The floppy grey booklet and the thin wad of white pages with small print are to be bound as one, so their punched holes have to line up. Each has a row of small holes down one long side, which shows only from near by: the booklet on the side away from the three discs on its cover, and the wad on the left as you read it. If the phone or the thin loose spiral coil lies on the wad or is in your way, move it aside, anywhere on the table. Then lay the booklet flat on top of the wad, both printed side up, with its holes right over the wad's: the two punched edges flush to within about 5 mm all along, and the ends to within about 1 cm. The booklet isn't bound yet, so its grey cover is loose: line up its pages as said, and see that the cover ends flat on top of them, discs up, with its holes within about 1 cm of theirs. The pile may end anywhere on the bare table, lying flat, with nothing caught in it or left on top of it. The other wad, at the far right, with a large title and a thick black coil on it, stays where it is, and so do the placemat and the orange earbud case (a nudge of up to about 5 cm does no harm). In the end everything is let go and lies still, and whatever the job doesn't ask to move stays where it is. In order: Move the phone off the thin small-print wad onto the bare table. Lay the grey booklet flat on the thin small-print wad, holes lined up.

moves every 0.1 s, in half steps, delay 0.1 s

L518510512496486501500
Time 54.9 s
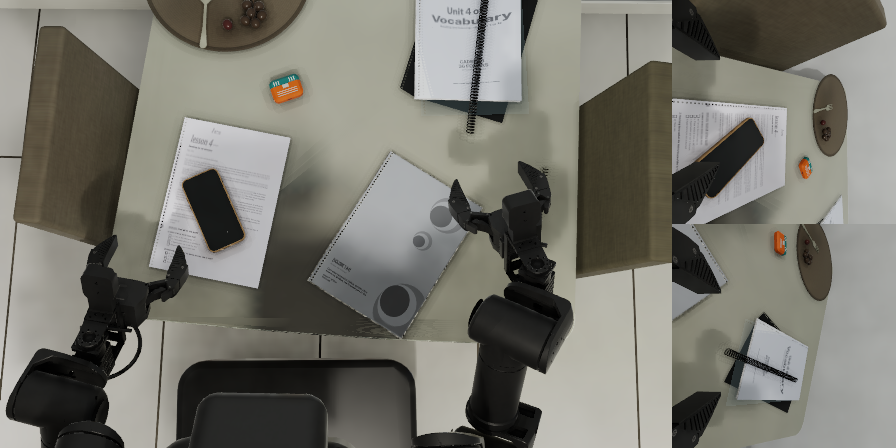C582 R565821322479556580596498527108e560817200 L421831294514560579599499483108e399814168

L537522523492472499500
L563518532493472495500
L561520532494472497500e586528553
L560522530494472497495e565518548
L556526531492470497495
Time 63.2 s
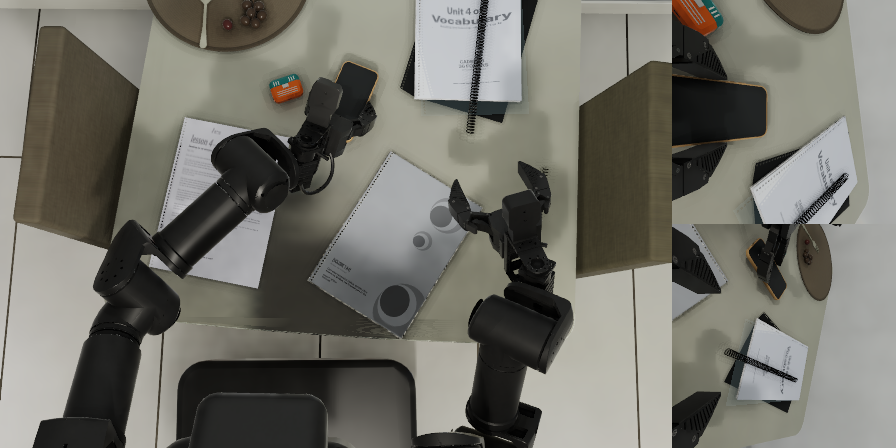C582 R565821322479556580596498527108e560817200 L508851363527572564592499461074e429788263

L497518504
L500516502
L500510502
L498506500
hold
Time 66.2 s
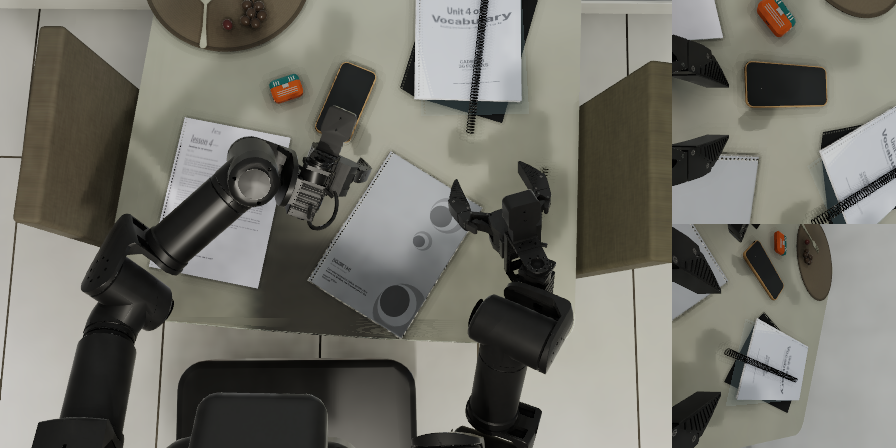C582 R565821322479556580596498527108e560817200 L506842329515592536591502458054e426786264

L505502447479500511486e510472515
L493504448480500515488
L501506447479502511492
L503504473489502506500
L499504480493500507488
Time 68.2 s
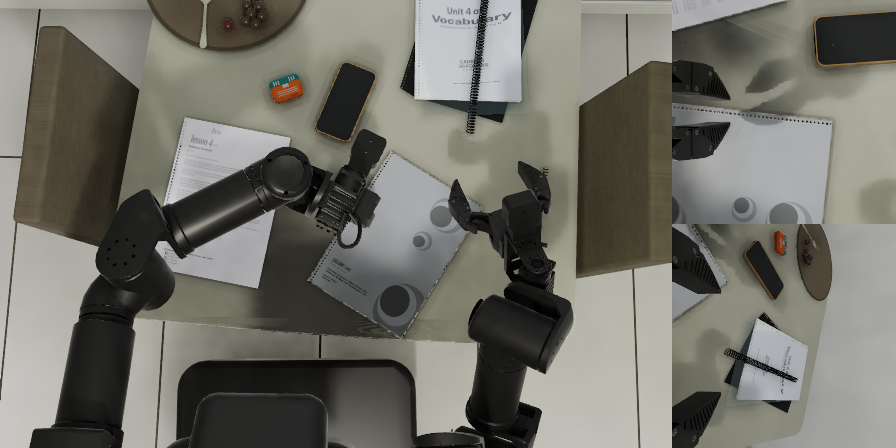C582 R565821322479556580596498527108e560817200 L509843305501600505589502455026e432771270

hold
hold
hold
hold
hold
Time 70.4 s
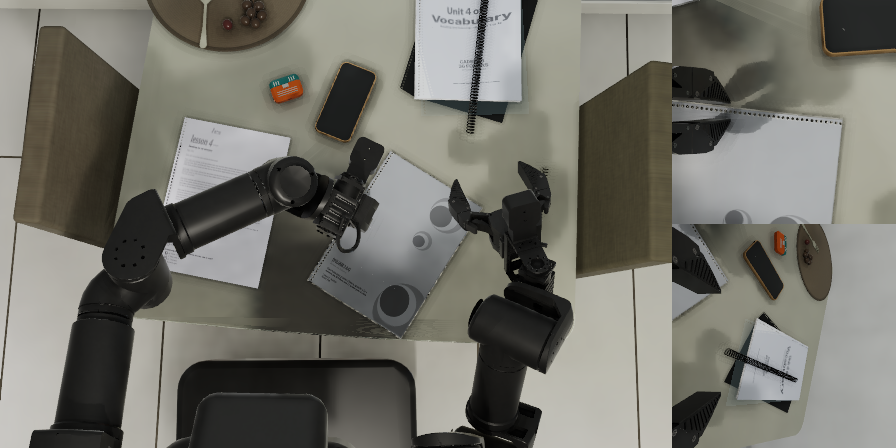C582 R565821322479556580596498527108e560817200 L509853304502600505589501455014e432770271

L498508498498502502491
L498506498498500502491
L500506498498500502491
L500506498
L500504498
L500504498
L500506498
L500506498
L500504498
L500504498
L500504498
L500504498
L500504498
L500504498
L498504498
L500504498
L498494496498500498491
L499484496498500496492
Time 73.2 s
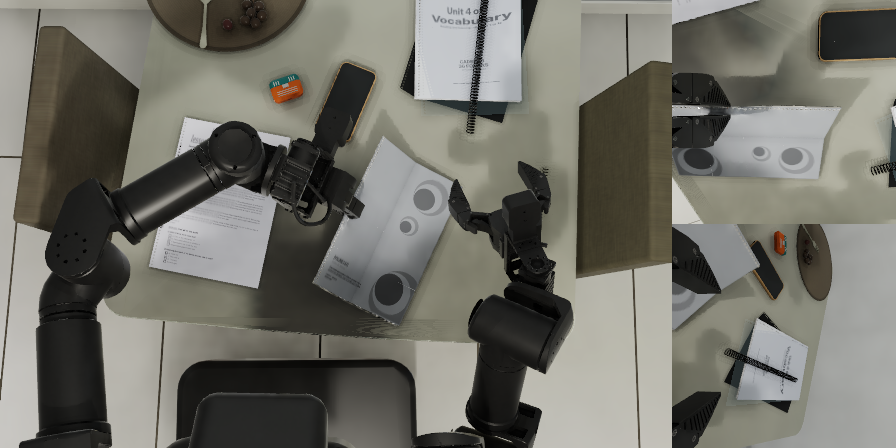C582 R565821322479556580596498527108e560817200 L507827305528596491588471462009e416764273

L498472502497500492492
L502484504
L504492501
L504492501
L504492501
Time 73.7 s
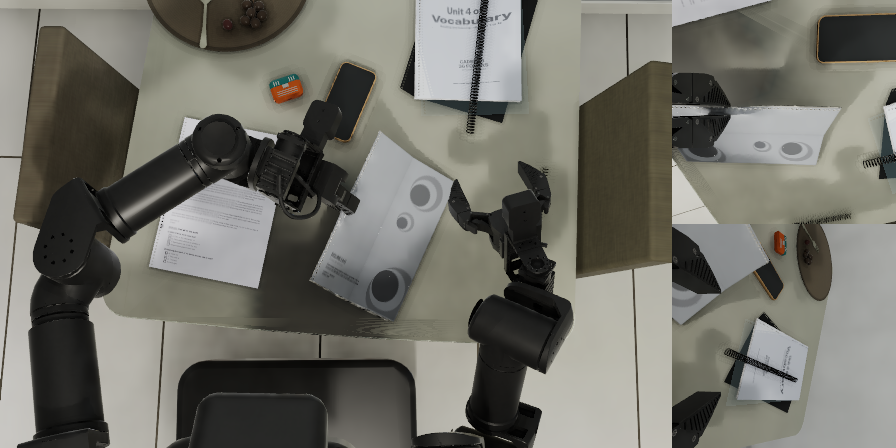C582 R565821322479556580596498527108e560817200 L507824305531595490587468462009e414763273

L504492501
L502492500
L502496500
hold
hold
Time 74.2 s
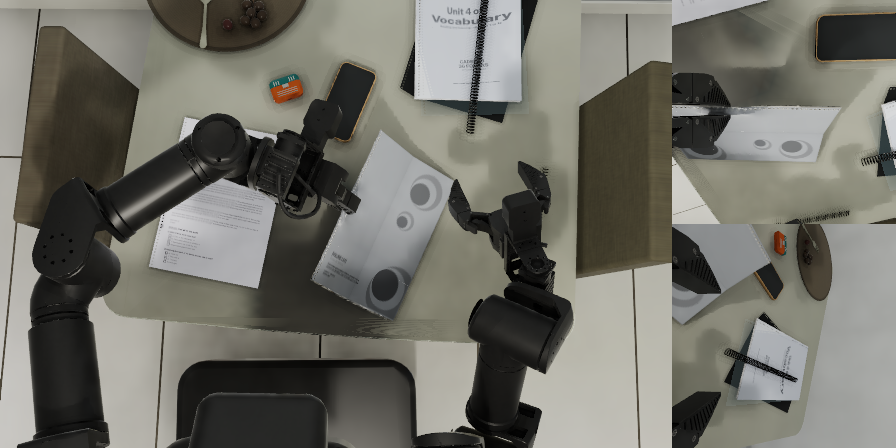C582 R565821322479556580596498527108e560817200 L507823305532594490587467462009e413763273

hold
L492492499500498498492
L484484500499496496492
L468474500497492494492
L460466499497490492492
L447458499496486488492
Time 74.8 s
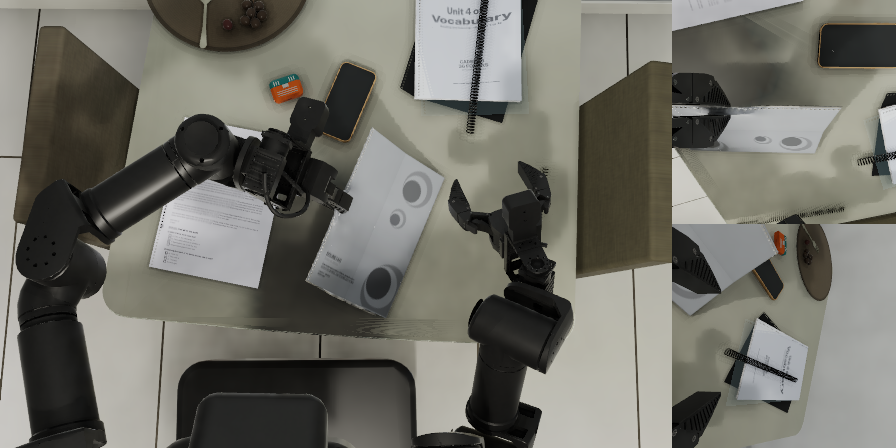C582 R565821322479556580596498527108e560817200 L503819305535593490587464466009e407762272

L439454498496486486492
L433460499496488488492
L437466500497488490492
L441470500497488490492
L438478502497490492492
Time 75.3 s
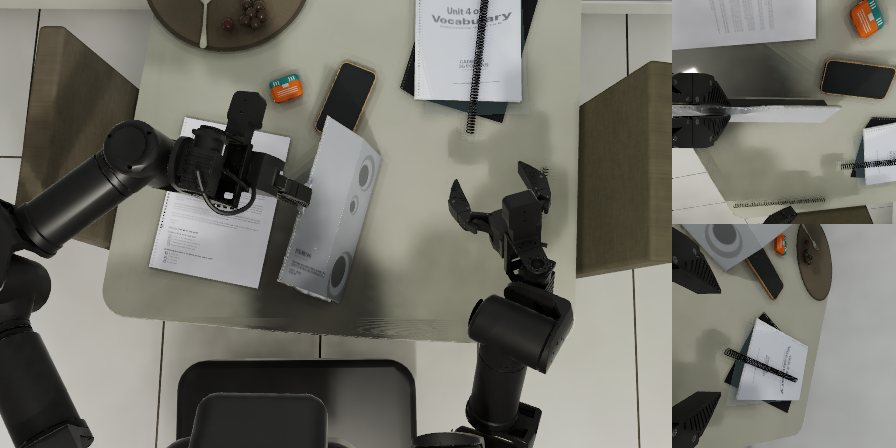C582 R565821322479556580596498527108e560817200 L487809305545589492586454477009e388762266

L432486503497492492492
L438492504497494494492e456510469
L438504506498494496492e464512472
L436512506
L433516509498494498492
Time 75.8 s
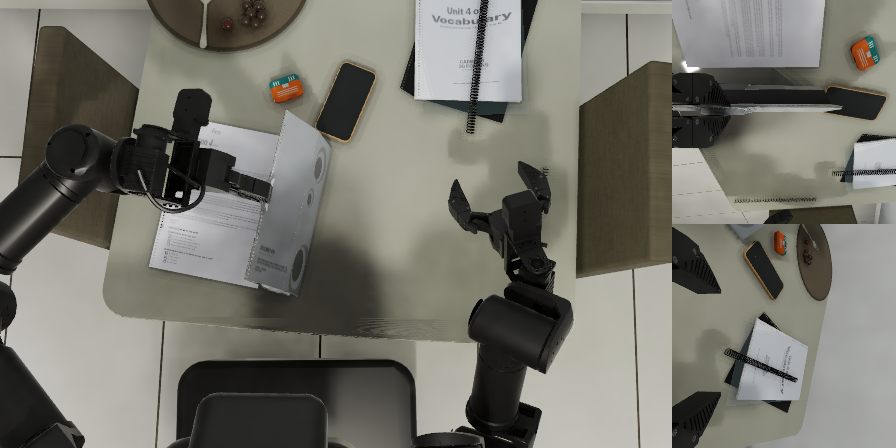C582 R565821322479556580596498527108e560817200 L471806306550586494585450483009e376762259

L437524510500496502492
L437536510
L439540512499498504492
L439546512499496506492
L443550511501498508492
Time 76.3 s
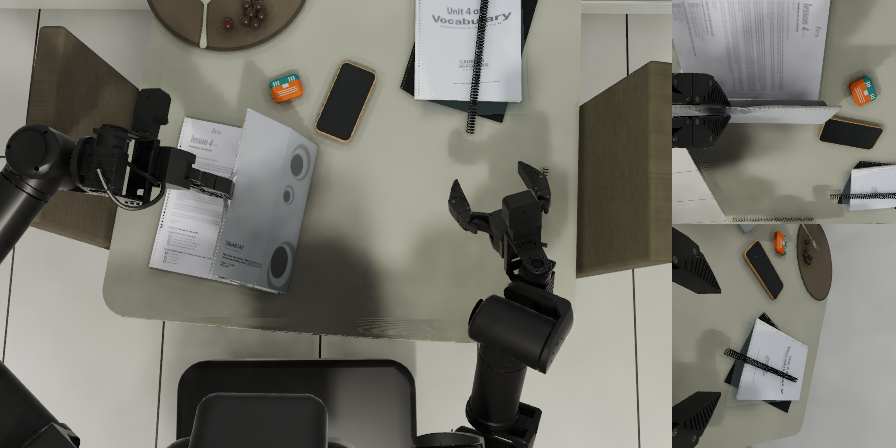C582 R565821322479556580596498527108e560817200 L456813309548587495586451484009e370763254

L443554509499498508492
L466532504
L468534504499498506492
L459548507501500510492
L449560509502500512492
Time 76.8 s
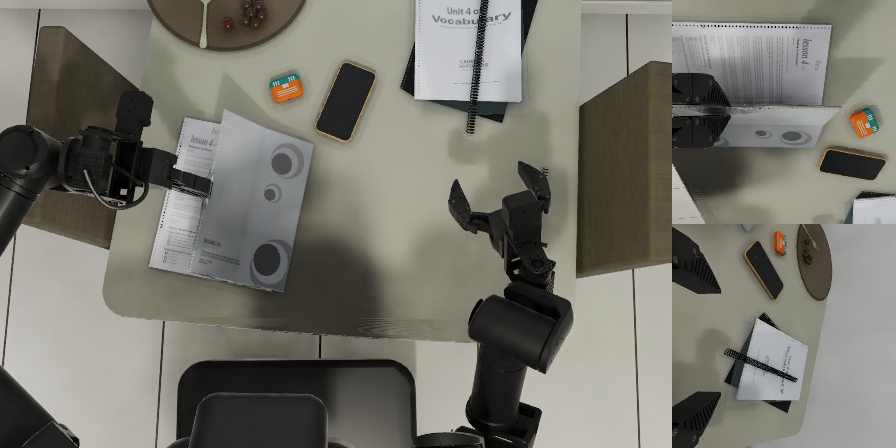C582 R565821322479556580596498527108e560817200 L445823312543590496589457484009e369765252

L470536504
L474536503501498508492
L464550505502500514492
L458558503500500516492
L464554503502500514492
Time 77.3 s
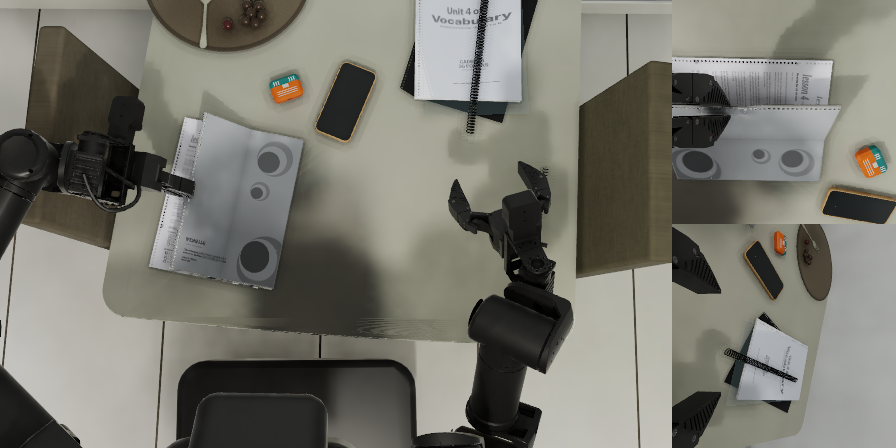C582 R565821322479556580596498527108e560817200 L434835314533594499593468483009e369768252

L472548502502500512492
L478540501502500512492
L486526500501500508492
L488522500501498506492e498494500
L488522500499500508492e498492502
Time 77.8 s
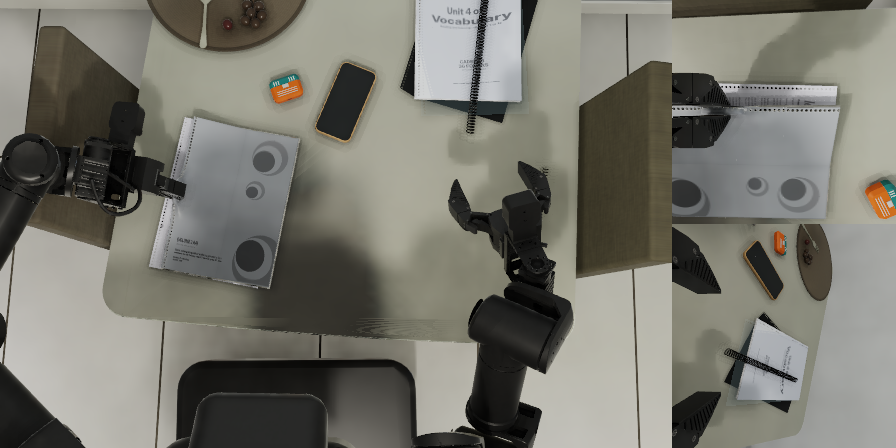C582 R565821322479556580596498527108e560817200 L429844315524597500596477483009e370770252

L484520500499500508492
L486518502501500506492
L488516500501500506492
L490516499501500506492
L492518499501500508492
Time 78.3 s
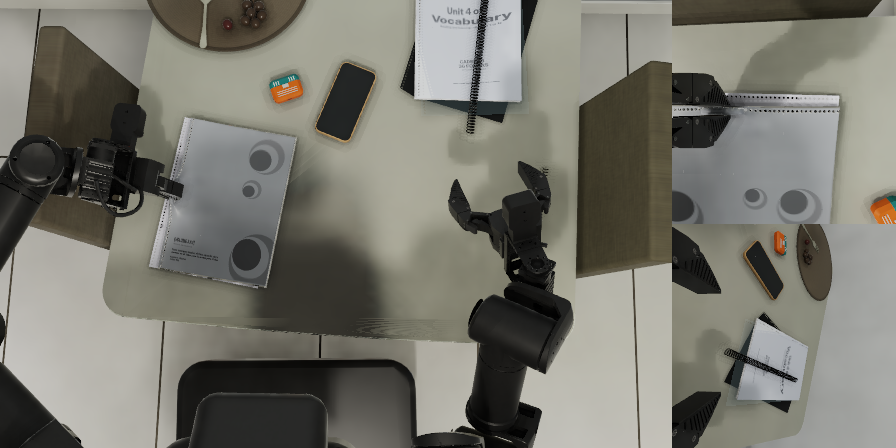C582 R565821322479556580596498527108e560817200 L426848316519598501597482483009e370769252

L494518497501500508492
L496514497
L498508496
L498506496
L498506496
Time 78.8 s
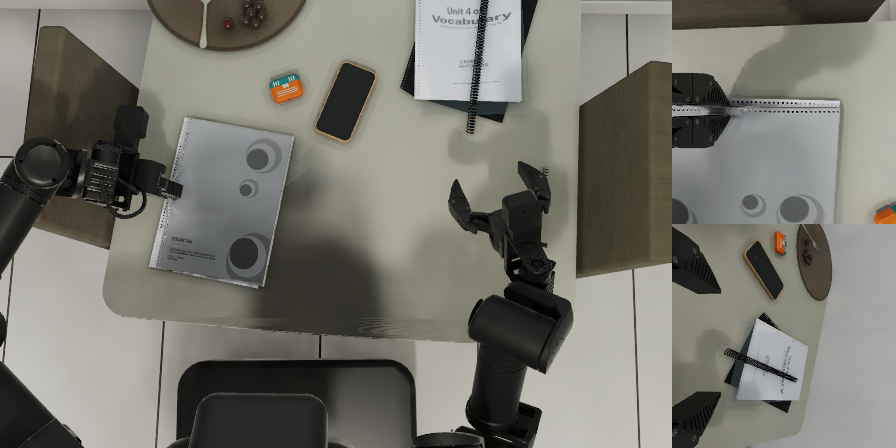C582 R565821322479556580596498527108e560817200 L425850316515599502597485483009e370770252

L498506496
L498506496
L499506496
L499504496
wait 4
L494498501
L488498504500502500492
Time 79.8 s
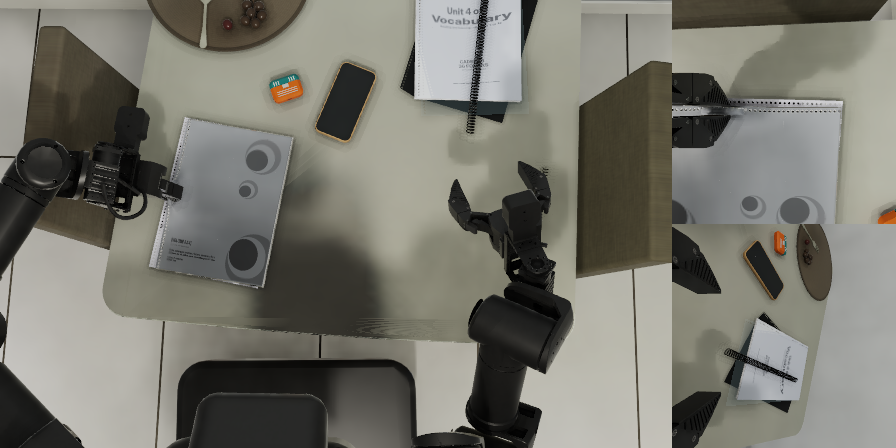C582 R565821322479556580596498527108e560817200 L425850315515599502597486483009e370770252

L483498506
L487496508500502500492
L495494507
L499494506
L501496506
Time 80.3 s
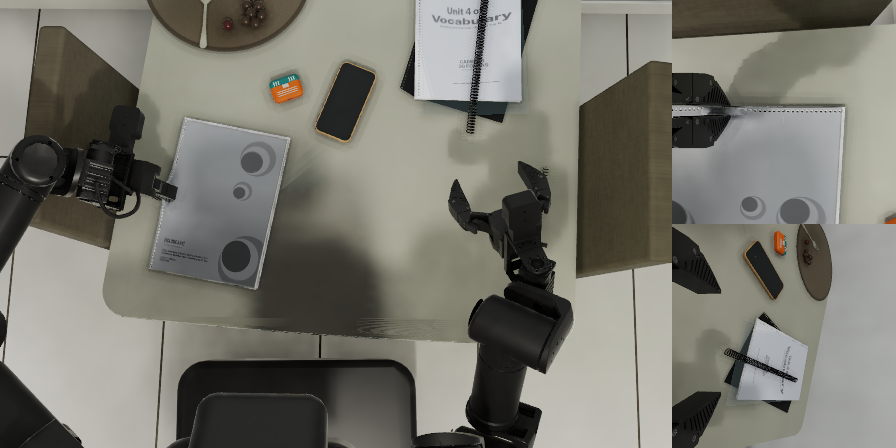C582 R565821322479556580596498527108e560817200 L422851315515599501597486481009e370770252

L501496506
L501496506
L501496504
hold
hold
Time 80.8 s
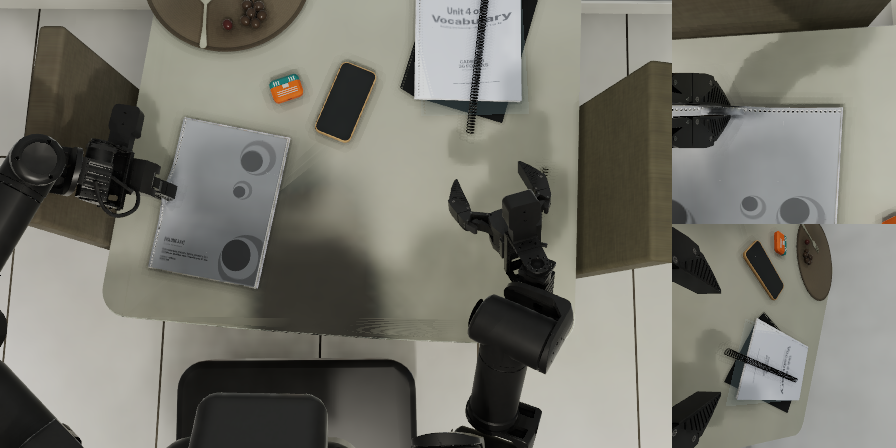C582 R565821322479556580596498527108e560817200 L422850316515599501597486481009e371769253

hold
L502498502500500500520
L500500500500500500520
L500500500500500500516
L500502498500500500507
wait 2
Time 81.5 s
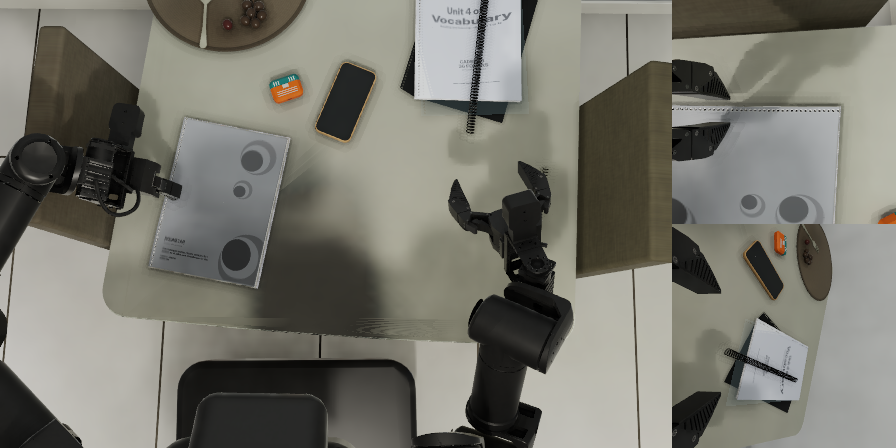C582 R565821322479556580596498527108e560817200 L422850316515599501597486481027e370769252

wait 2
L500472498
L499444496
L494424487502500504500
L490420471503498508500
L491418463503498510500
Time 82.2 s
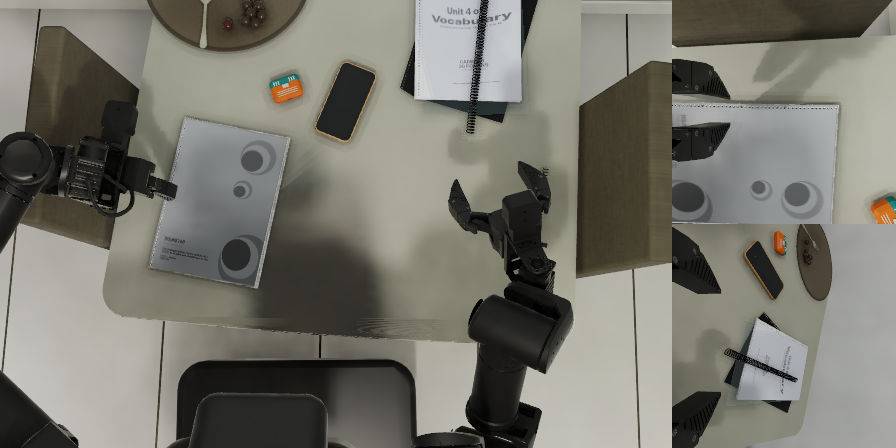C582 R565821322479556580596498527108e560817200 L421839313513599501598487482028e367765251

L493418459504500512500
L497452476503500508500
L501484494
hold
hold
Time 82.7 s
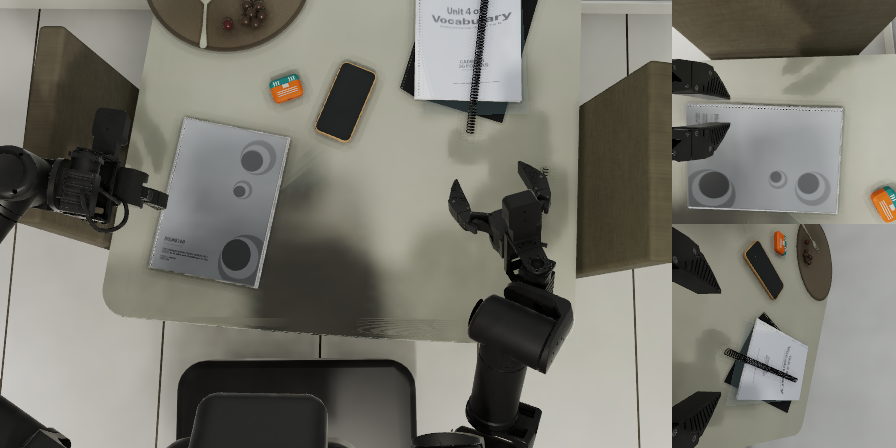C582 R565821322479556580596498527108e560817200 L420827307508600503598493483028e362759246

hold
hold
hold
hold
hold
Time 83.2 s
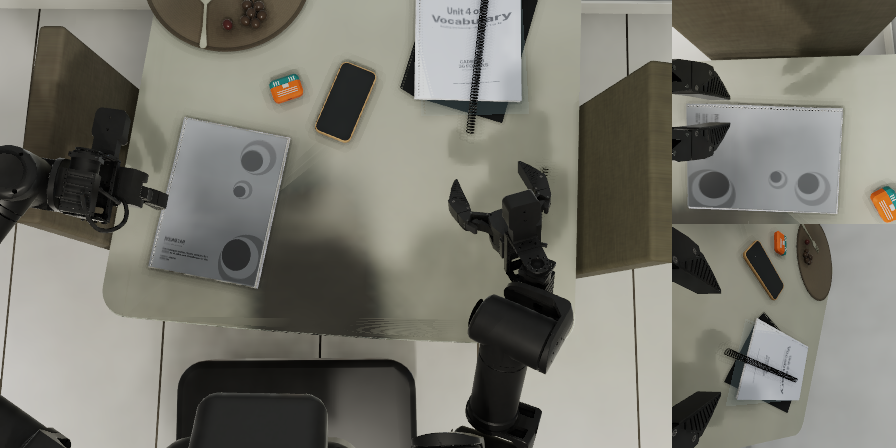C582 R565821322479556580596498527108e560817200 L420826307508600503598493483028e362759246

hold
hold
hold
hold
hold
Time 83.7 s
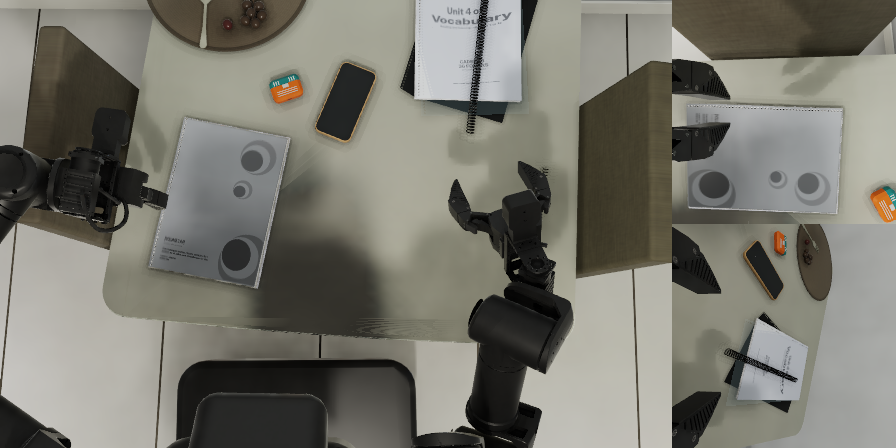C582 R565821322479556580596498527108e560817200 L420826307508600503598493483028e362759246

hold
hold
hold
hold
hold
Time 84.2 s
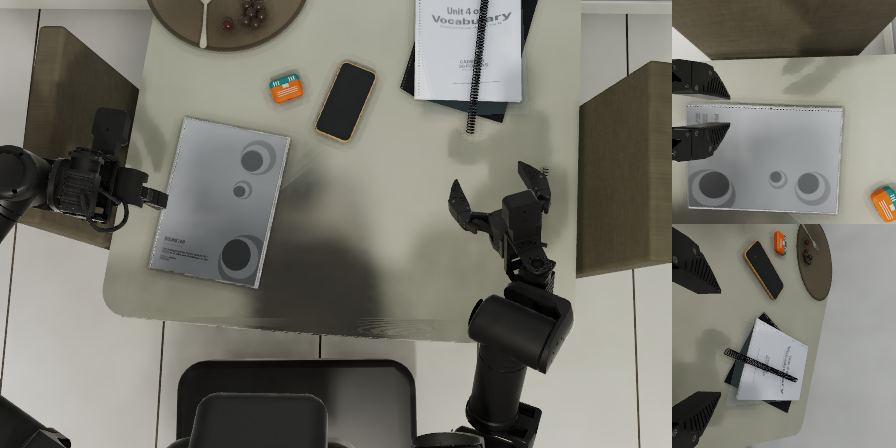C582 R565821322479556580596498527108e560817200 L420826307508600503598493483028e362759246

done
